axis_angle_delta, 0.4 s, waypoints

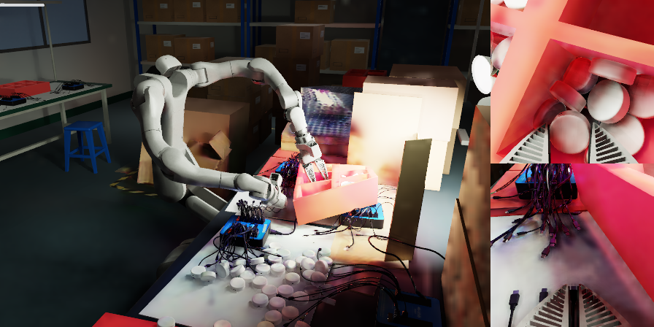R 518 26 14, 6 82 -57, 100 -8 -1, 8. L 664 136 96, 40 4 -92, -72 -60 -34, 47. Camera 952 -1672 845, -32 88 -34, 94 34 0

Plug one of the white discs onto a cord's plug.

right position: -0.1 0.1 0.4; gripper: 0.0
left position: -0.4 -0.5 1.4; rotation: 0.95 -0.31 0.01 0.1; gripper: 0.2
